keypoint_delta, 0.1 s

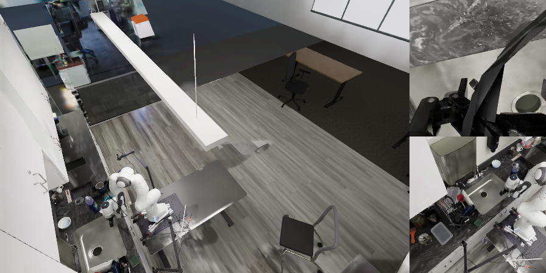R -935 2165 886, -11 99 -4, 34 -1 -94, 88. Camera 2381, 0 72 69, 100 0 0

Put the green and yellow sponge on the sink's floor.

R526495461489498505501502500
